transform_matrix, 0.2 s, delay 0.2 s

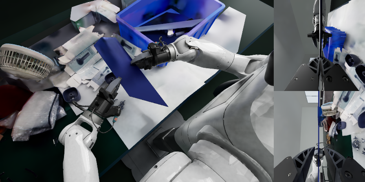R 362 12 286, 34 94 -1, 0 -1 -100, 27. L 344 105 288, 37 -93 0, 0 0 -100, 2. Camera 108 203 746, 31 -25 -92, -63 -78 0
right matrix: 0.941 0.002 0.337 0.362 -0.337 -0.010 0.941 0.012 0.005 -1.000 -0.009 0.286; gripper: 0.027
left matrix: -0.927 -0.001 0.374 0.344 -0.374 0.004 -0.927 0.105 -0.001 -1.000 -0.004 0.288; gripper: 0.002

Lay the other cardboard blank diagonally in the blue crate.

right matrix: 0.942 0.003 0.337 0.364 -0.337 -0.010 0.942 0.019 0.006 -1.000 -0.008 0.287; gripper: 0.024
left matrix: -0.927 -0.001 0.375 0.344 -0.375 0.003 -0.927 0.105 0.000 -1.000 -0.004 0.288; gripper: 0.000
